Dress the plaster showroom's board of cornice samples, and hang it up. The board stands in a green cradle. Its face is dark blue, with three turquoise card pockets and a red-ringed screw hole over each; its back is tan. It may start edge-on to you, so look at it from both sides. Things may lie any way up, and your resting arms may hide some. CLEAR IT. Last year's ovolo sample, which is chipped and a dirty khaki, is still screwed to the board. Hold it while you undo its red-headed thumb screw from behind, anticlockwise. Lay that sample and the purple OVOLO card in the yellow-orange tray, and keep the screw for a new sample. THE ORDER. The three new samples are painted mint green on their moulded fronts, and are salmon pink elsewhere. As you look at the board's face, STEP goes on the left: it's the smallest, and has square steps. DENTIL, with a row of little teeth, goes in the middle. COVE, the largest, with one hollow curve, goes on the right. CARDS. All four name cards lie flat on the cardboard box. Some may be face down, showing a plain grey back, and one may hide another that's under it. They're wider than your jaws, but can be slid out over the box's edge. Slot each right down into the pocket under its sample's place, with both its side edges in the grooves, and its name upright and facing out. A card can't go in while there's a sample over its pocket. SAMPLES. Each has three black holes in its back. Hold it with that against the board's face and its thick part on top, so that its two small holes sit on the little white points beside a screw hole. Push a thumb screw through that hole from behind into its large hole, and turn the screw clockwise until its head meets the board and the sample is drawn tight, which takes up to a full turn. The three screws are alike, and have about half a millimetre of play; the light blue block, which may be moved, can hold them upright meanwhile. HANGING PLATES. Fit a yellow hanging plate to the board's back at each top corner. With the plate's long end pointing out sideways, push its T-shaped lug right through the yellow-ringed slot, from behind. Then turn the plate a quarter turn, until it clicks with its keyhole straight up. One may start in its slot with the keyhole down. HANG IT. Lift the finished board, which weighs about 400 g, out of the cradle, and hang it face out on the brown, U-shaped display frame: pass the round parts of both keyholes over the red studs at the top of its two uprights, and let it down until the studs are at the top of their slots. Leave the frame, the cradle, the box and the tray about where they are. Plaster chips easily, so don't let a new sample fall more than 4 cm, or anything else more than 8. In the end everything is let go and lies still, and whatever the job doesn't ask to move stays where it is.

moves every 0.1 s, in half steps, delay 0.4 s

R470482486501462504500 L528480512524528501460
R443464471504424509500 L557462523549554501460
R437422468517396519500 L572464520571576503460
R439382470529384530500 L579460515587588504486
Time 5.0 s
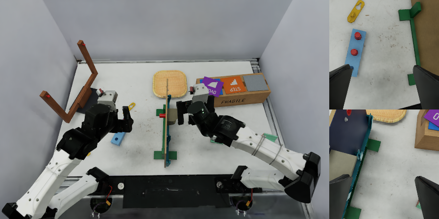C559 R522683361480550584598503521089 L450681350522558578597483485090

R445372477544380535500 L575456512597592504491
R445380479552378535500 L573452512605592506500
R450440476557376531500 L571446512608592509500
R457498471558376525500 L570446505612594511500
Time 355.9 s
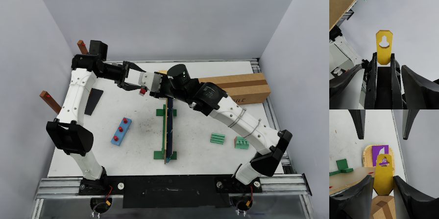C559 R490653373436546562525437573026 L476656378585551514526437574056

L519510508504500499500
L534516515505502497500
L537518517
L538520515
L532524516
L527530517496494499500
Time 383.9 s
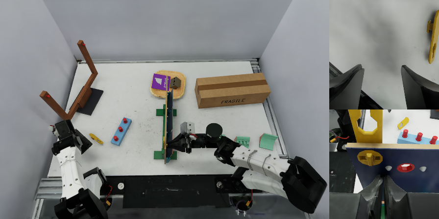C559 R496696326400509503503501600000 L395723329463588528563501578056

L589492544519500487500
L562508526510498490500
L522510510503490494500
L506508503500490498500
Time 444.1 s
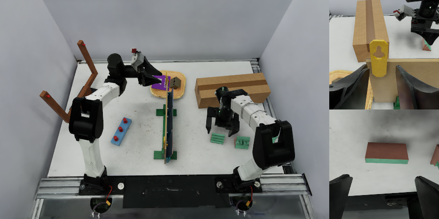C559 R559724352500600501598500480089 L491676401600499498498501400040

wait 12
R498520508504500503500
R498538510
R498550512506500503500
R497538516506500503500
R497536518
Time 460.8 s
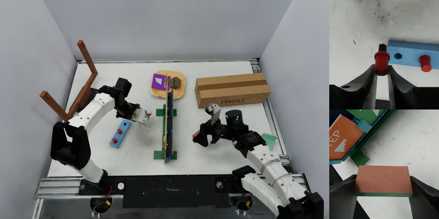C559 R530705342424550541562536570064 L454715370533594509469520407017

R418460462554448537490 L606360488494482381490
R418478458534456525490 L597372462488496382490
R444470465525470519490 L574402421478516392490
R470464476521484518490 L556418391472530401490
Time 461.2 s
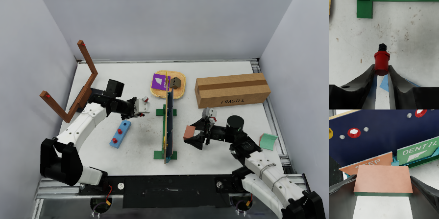C559 R516694338404513525527515595064 L466703368565572523509523403017

R490460488519494516490 L533434382479534421490
R496470491514496513490 L516446383485534438490
R496480489509496508490 L521460402494530456490
R498484489507496507490 L529470424499528471490
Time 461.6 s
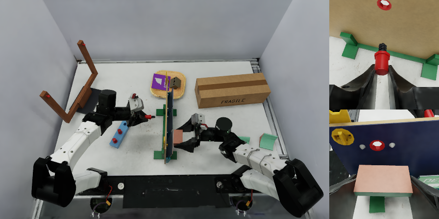C559 R505696334400504506506506600064 L477696357591535521523499403016

R498490487505496505490 L528468463506520481490
R500494490503496505490 L521464486510512488490
R500500492 L511464508514502490490
R501504496 L508470512516500493490
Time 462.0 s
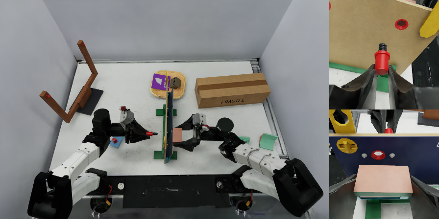C559 R505693334400500505505501600064 L479697337599510505507475403016

R500504498 L508472514516498493490
R500506500 L508476514515498495490
R500506500 L506478513515498495490
R500504502 L506484511513498496490
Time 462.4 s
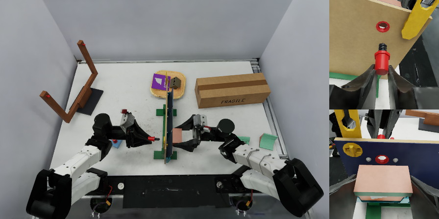C559 R504691333400497504504499600064 L481696333600506498500472404016

R500504502 L504486513511498498490
R500504502 L502488511507498497490
R500504502 L502490509
R500504502 L500492508
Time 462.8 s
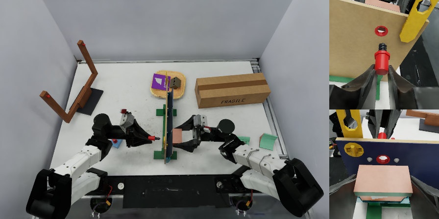C559 R504691333400497503503499600064 L482694333600504498499475403016

L501492506
L501494504
L499498504
hold
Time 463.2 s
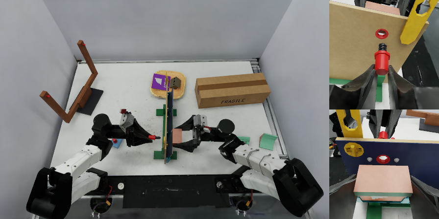C559 R504691333400497503503499600064 L482693333600503497498478402016

hold
hold
R496498501 L508498502498498500490
R489498504500502500490 L516498503498496500490
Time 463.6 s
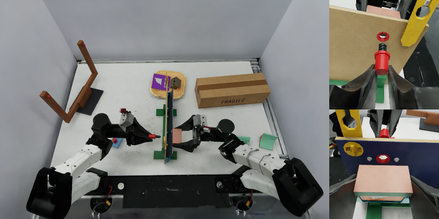C559 R504691333400497503503499600064 L482692334600503498499479402016

R489496504 L516498503
R487492506 L516498501
R488488510504506503490 L515498499500500500490
R486486511504506503490 L517498495
R484488511504506503490 L513498496
R482488511504504503490 L508498500
R484484511506504503490 L504498501
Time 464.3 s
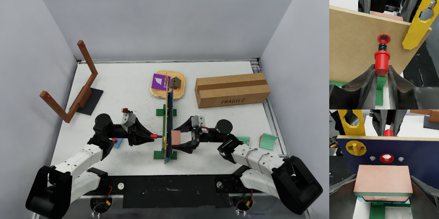C559 R503693331400498501501501600064 L484692334600503499500478403016

R489478514507504505490
R493472517509504506490
R493470517511504508490
R493470517511504508490
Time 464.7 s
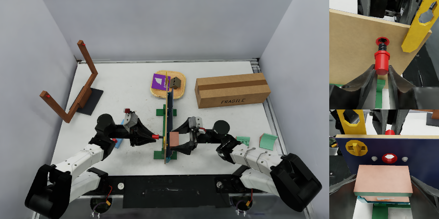C559 R501695330400500501501504600064 L486693334600503499499477403016

R493468517511504508490
R495468515511504508490
R496470511509504506490
R498480508506502503490
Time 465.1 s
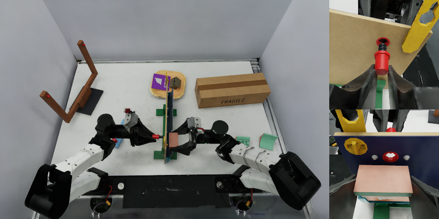C559 R501696330400501501501505600064 L486692334600503499499477403016

R499490504
hold
hold
R502504498
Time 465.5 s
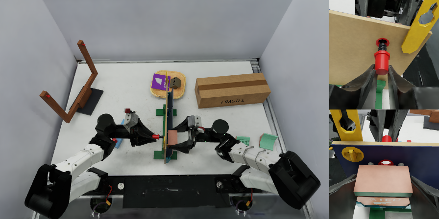C559 R500693332400498502502501600064 L486692334600503499499478403016

R502504498
R502506498
R500506500
R500506500
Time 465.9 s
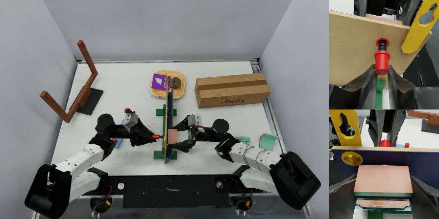C559 R500691332400497502502500600064 L486692334600503499499478403016

R500504500
hold
hold
hold
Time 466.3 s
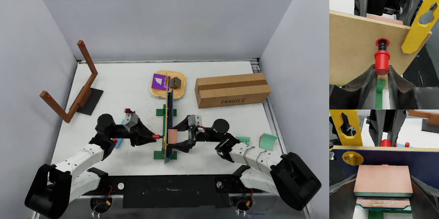C559 R500691332400498502502500600064 L486692334600503499499478403016

L502500500
L506500499
L510500500
L512500500
L507502503
L503504505
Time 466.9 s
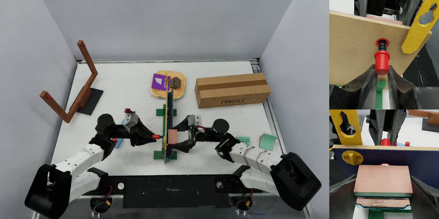C559 R500692332400498502502501600064 L486692334600503498499478403016

L502502502484500501490
L502502502465500501490
L502502502451500501490
L502502500443500501490
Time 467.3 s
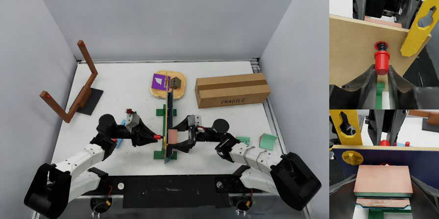C559 R500692332400498502502501600064 L488692333600503498499478402016

L500500500441500501490
L498498500441500501490
L498498498439500500490
L498498498439500500490
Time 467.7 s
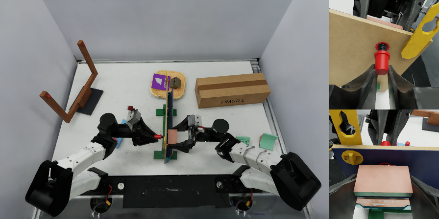C559 R500692332400498503502501600064 L488692334600503498499465406016

L496498499436500502490
L496498499436500502490
L496498499436500502490
L494498499438500502490
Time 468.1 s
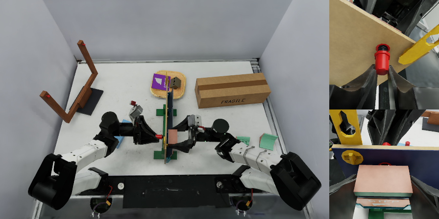C559 R500692332400498503502501600064 L489693333600503498500440420016

L494498501439498500490
L494498501439498500490
L494500501437498500490
L493500503436498502490
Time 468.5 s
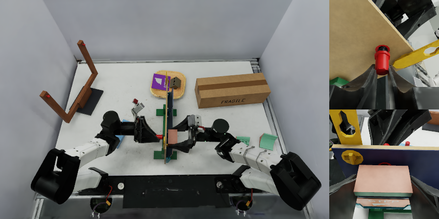C559 R500692332400498503502501600064 L490693333600503498501420440016

L493500503438498502490
L493502503439498500490
L497502504441498501490
L500502502443496501490
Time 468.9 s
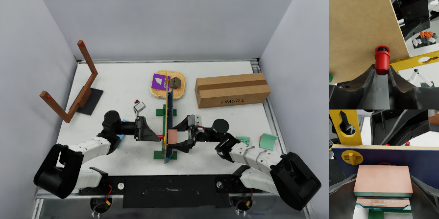C559 R500692332400498503502501600064 L490693333600503497502406466016

L502502500445496502490
L504504501447496502490
L505506505447494502490
L507508503449494502490
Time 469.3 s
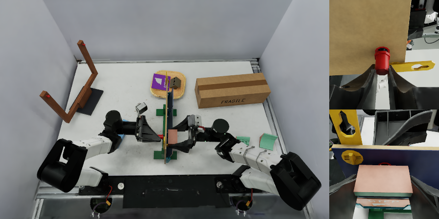C559 R500692332400498503502501600064 L490693333600504495503400494016

L507510503447492502490
L509510504447492502490
L507510503459492502490
R498502498 L507510503473492503490
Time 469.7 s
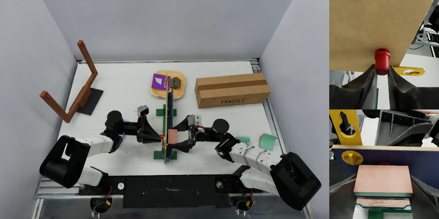C559 R500692332400498503503500600064 L491693333600504494505402519016

R499502496 L506510503483492503490
R499502496 L506512503489492502490
R499502496 L507512503491492502490
R499502496 L507512503492492500490
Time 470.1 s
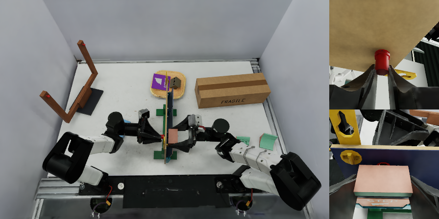C559 R500692333400498503503500600064 L491693333600503493506408538016

R499502496 L506512503494492501490
R499502496 L506512503494492501490
R499502496 L506512503496492501490
R499502496 L506512503496492501490
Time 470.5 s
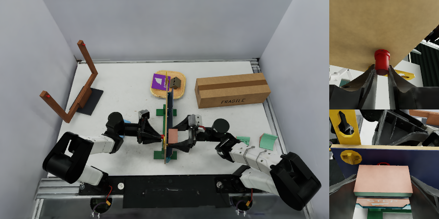C559 R500692333400498503503500600064 L491693333600503493506409541016

R499502496 L506520501536488503490
R496502497 L506528499575484504490
R496502497 L508528502601484503490
R496502497 L507528503609488503490
R496502497 L507528505609492505490
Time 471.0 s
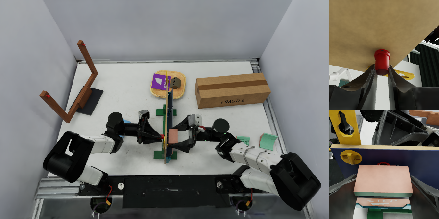C559 R500692333400498503503500600064 L491693333600503493506409541016

R494502497 L507526505609496505490
R494500497 L507524507609496507490
R494500497 L506522509609498507490
R494500497 L506522511611498507490
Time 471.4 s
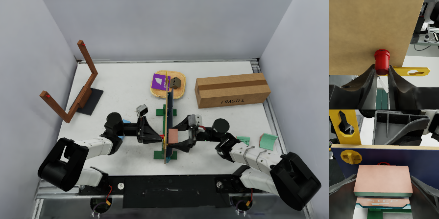C559 R500692333400498503503500600064 L491693333600503499503400499016

R493500497 L504520511611498507490
R493500497 L504518513611500507490
R493500497 L504516513611500507490
R493500497 L504514513613500505490
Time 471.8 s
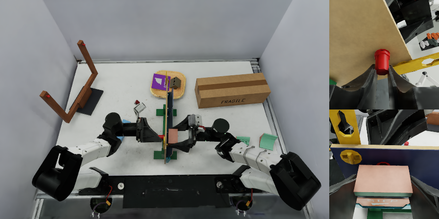C559 R500692333400498503503500600064 L492693333600503501503414449016

R493500497 L504514513613500505490
R491500496 L504512513613498505490
R491502496 L502510513615498504490
R491502494 L502508511618498502490
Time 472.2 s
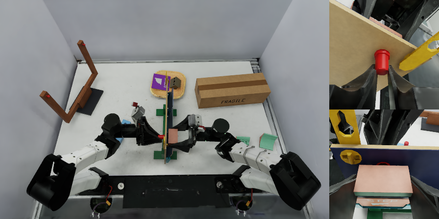C559 R500692333400498503503500600064 L492693333600503501503451413016

R491500494 L502506509618500502490
R489500494 L502504509620500503490
R489502494 L503500507620500501490
R489500494 L501498504620500501490
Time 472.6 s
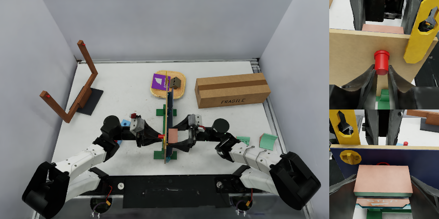C559 R500692333400498504504500600064 L492692334600504501501499400016

R489500492 L501496504620500501490
R489502492 L502494502622502501490
R491502492 L502492500624502499490
R491500494 L502490498624502499490
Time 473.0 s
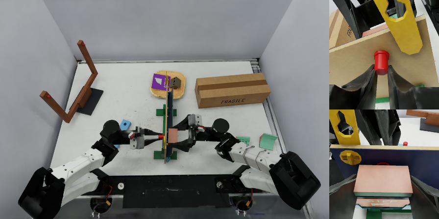C559 R500692333400498504504500600064 L492692334600503502500550413016

R491500492 L501490496625502497490
R491502492 L502490492623504497490
R491502492 L502488490625504497490
R491502492 L502500492606504500490
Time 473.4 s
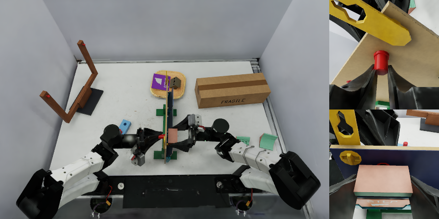C559 R500692333400498504504500600064 L492692334600503502498586450016

R491500492 L502512492589504503490
R491500492 L500512492560502503490
R491502492 L500512492536502503490
R491502492 L500512492518502503490
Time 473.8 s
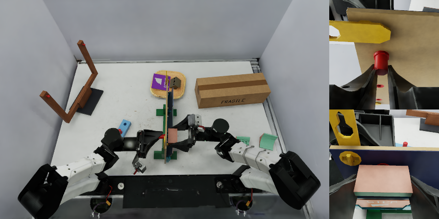C559 R500692333400498504504500600064 L492691333600502502498600501016

R491502492 L500514492509502504490
R491502492 L500514492506502503490
R491502492 L500514492
R491502492 L500514492
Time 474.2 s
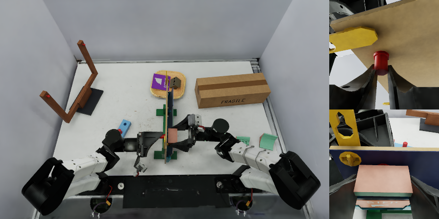C559 R500692333400498504504500600064 L492691333600502502497596529016

R491502492 L500514492
R491502492 L499520494493502503540
R491502492 L499526496487502506540
R491502492 L500528492458502506536
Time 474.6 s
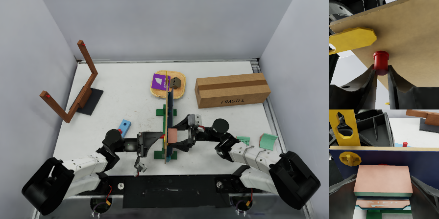C559 R500692333400498504504500600064 L492691333600502502497595532016

R496500497 L500530488432502505500
L494526487395500504500
L488520490373500504500
L481518494355498503500
L476522495344498505500
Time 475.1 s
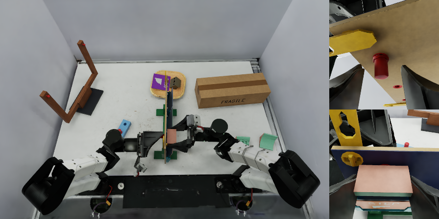C559 R499692333400498503503500600064 L493692333600502502497596526055

L478532496338498506500
L485534493334500507500
L492532490334502505500
L494528489334502505500
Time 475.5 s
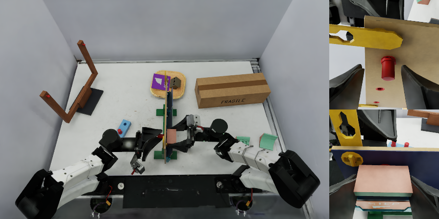C559 R499692333400498503503501600064 L491688332600500501501598479055

L494526489334500503500
L496522489334500503500
L494518489336500503500
L496506491341500500500
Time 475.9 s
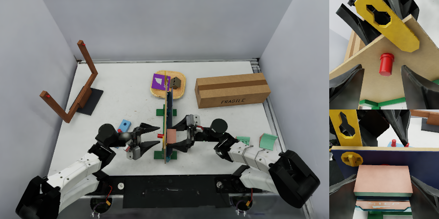C559 R499692333400498503503501600064 L490688333600500502502562422055

L496502491343500498500
L496500491346500497500
L493496493346498495500
L493490495350498496500
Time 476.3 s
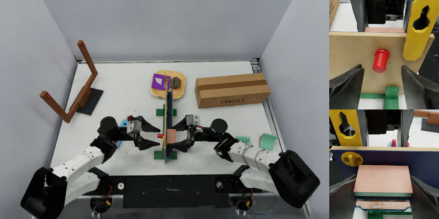C559 R499692333400498503503501600064 L490691334600503503503491400055

L494488497350498496500
L494490499350498496500
L494494499354498496500
L492500500356498497500
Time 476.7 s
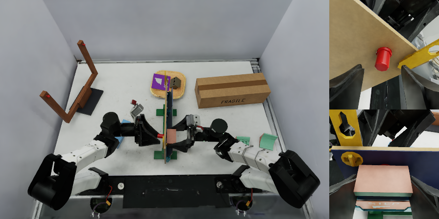C559 R499692333400498503503501600064 L490693334600504503505427432056

L491506496378498497500
L487514491396498498500
L488514490431498499500
L489510492457500500500
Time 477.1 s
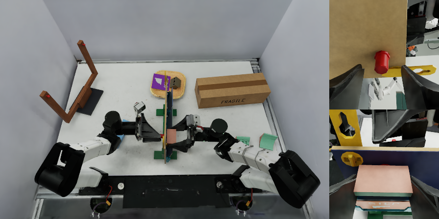C559 R499692333400498503503501600064 L490692335600504502504400495056

L489512492477500502500
L489516492485500503500
L489518492489500502500
L489518492489500502500
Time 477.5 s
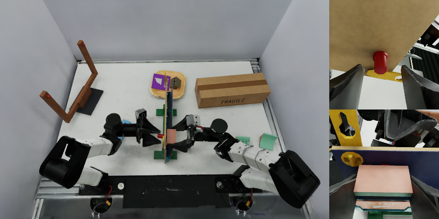C559 R499692333400498503503501600064 L490692334600504502503408538056

L491516492491502502500
L495512495
L498506498
L498506500
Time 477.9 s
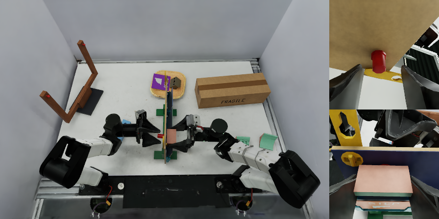C559 R499692333400498503503501600064 L490692334600503502502410543056

L500504500
hold
hold
hold
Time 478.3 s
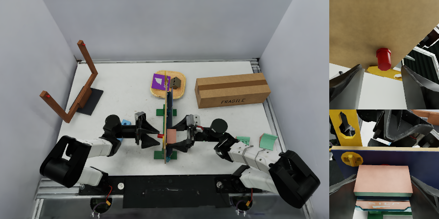C559 R499692333400498503503501600064 L489693333600504501503411546056

hold
L506498501502500498483
L512498502505500497483
L515496505507500495487
L518492503507500495500
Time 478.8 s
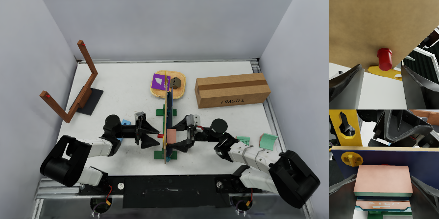C559 R499692333400498503503501600064 L489694334600504501503411546056

L520488500507502495500
L520486500505502497500
L516486503
L513486507
